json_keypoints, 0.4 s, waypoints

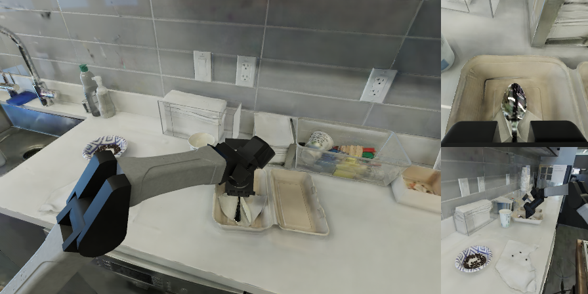R 508 -290 27, 65 10 -75, 19 -98 4, 5. Camera 53 -374 564, 75 24 -62, 32 -95 2
{"arm": {"points": [430.2, -302.6, 117.7, 505.8, -278.3, 26.9, 510.7, -302.7, 27.8]}}

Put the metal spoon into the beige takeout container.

{"arm": {"points": [433.0, -305.3, 112.4, 510.0, -282.5, 22.8, 514.1, -302.1, 23.5]}}
